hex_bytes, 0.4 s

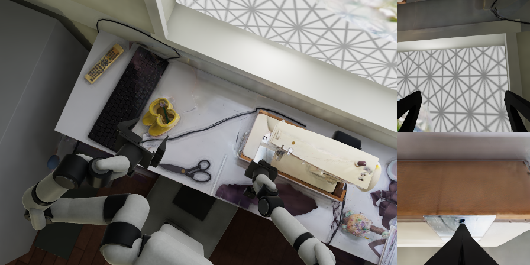R 245 1260 2, 21 84 49, -91 -1 41, 0. L -123 900 86, 42 62 66, -85 0 53, 89. Camera 1349, 1 100 9, 100 -1 0

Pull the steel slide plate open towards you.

8C580178C8027F07F5FFF800800800800800800022
